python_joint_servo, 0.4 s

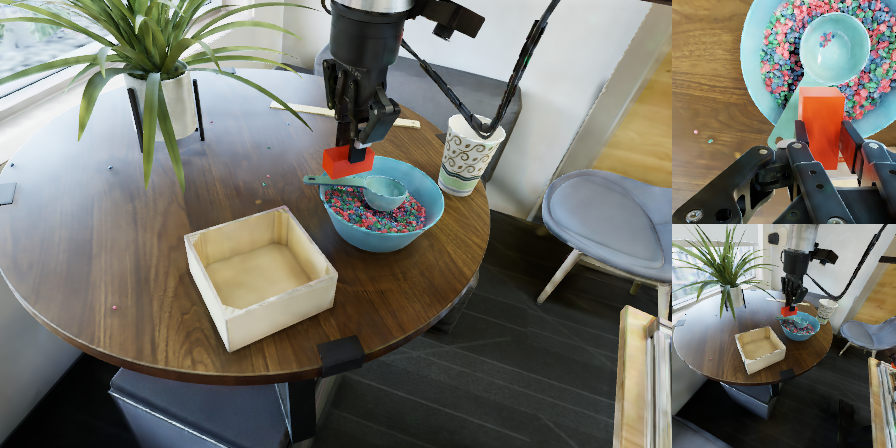R joints 6 12 4 -98 -3 110 -48, 617 95 136, 0 -4 -100, -85 53 -1, 29. Camera 422 517 419, 32 -67 -67, -85 -51 11
arm.servo_j([0.103, 0.205, 0.071, -1.706, -0.053, 1.924, -0.837])
arm.gripper.move(0.029)

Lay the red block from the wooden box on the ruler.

arm.servo_j([0.040, 0.104, 0.031, -1.827, -0.003, 1.956, -0.883])
arm.gripper.move(0.000)
